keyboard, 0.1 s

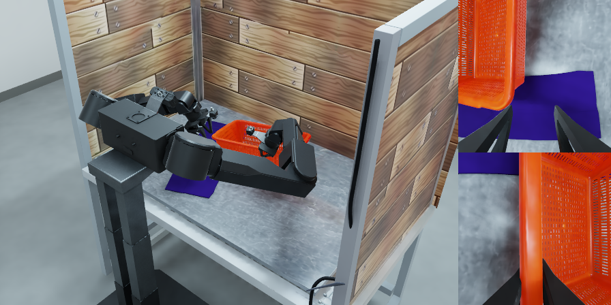R 137 1067 1551, -26 88 40, 40 -28 87, 14. L -86 1005 1590, 48 87 -2, -38 20 -90, 49. Camera 1208, 0 56 83, 100 0 0

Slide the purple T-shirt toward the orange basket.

R> a1 i1 x14 L> a10 f3 s10 q2 j3
